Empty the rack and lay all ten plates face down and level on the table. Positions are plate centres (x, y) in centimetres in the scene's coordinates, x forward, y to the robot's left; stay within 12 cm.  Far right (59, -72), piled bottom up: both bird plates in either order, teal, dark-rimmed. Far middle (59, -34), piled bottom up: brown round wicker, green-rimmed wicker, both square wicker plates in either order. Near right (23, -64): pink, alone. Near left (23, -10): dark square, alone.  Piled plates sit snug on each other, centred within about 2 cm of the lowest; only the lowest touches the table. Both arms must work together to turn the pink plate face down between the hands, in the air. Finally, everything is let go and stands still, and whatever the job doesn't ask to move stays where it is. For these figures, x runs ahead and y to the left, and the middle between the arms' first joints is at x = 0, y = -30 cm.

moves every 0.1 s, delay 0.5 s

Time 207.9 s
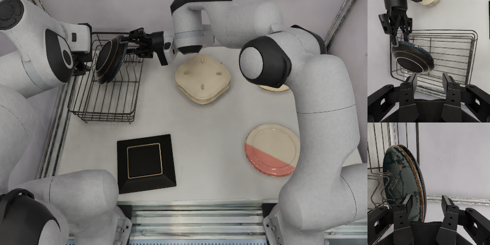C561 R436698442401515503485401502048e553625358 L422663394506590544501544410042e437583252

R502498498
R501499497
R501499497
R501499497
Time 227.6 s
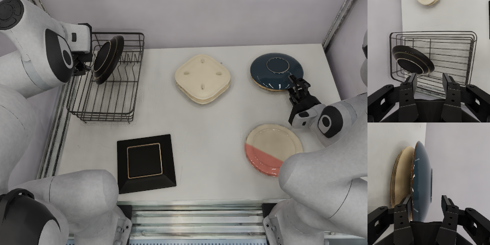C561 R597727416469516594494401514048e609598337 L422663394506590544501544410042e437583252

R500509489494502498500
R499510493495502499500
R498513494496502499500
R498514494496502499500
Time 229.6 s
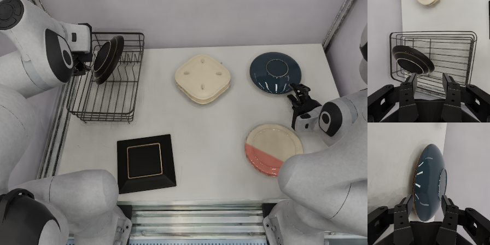C561 R599732410472533590488406531048e605594334 L422663394506590544501544410042e437583252

R498501501496500500500
R497503502493500499500
R495504503491500498500
R493502507492500499500
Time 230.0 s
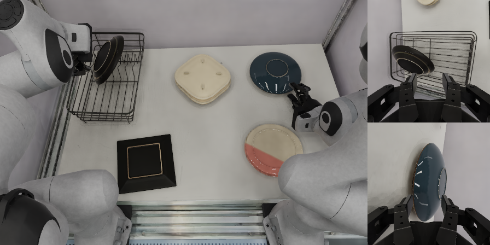C561 R599732411472533590488406531048e605594334 L422663394506590544501544410042e437583252

R492498510494500500500
R493495511496500501500
R494495511497500501500
R495495511497501501500
R495496511497501501500
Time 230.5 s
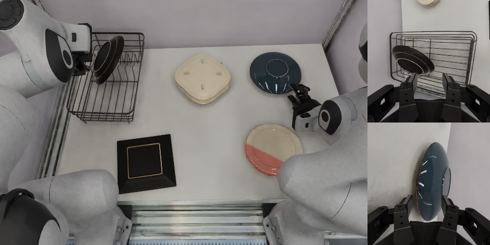C561 R599734411472537589487407535048e604594335 L422663394506590544501544410042e437583252

R495496510497501501500
R494497510497500502500
R495496509498500502500
R495497507498500502500
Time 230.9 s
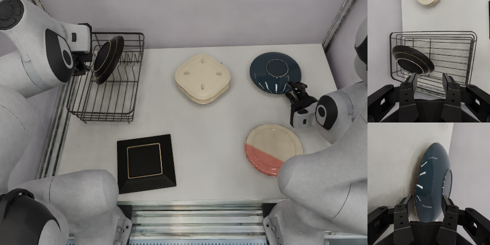C561 R598734414472539588486408536048e603594335 L422663394506590544501544410042e437583252

R495497505
R495498504497501502500
R496498500497501502500
R497497496497500502500
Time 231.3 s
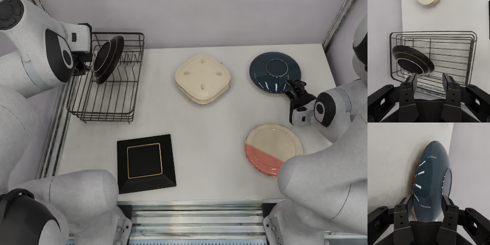C561 R598734416473540588485408537048e602594336 L422663394506590544501544410042e437583252

R499496492
R501496489
R500495489
R500495489
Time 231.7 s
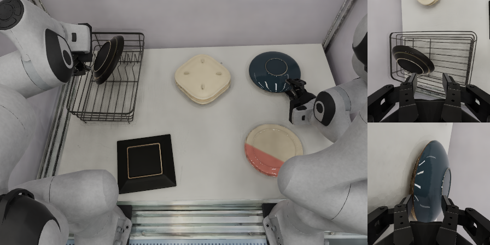C561 R598734417473539588486408537048e602594336 L422663394506590544501544410042e437583252

R501495490
R501494491
R501494491
R501493492
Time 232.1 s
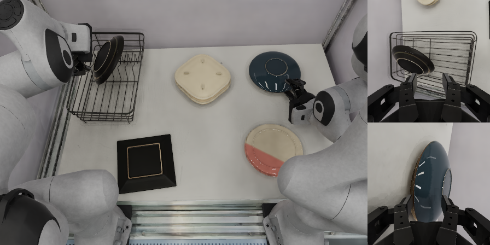C561 R597734416473540587486408538048e602594336 L422663394506590544501544410042e437583252

R501493494
R501494496
R500496499
hold
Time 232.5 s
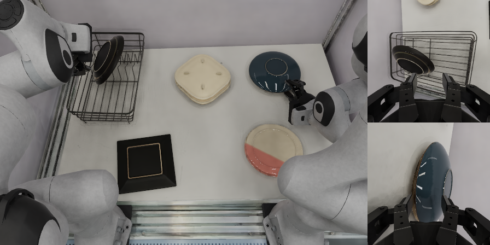C561 R597734415473541587487409538048e602594335 L422663394506590544501544410042e437583252

hold
R499503501
R499503501
R499503501
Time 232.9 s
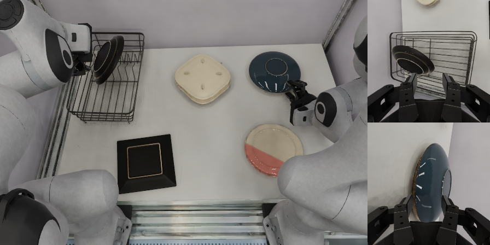C561 R598733414472541587487409539048e601593334 L422663394506590544501544410042e437583252

R499503501
R499503501
R499503501
R499503501
R499503501
R499503501
R499502501
R500502502
R500501502
R500500502
R500500503
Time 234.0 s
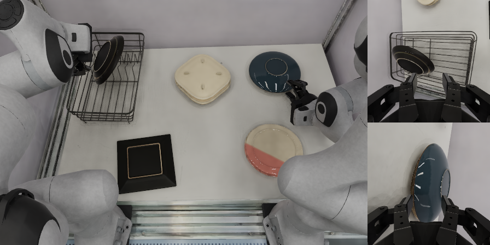C561 R597732414472541587487409539048e601592333 L422663394506590544501544410042e437583252

R500499503
R500500502
hold
hold
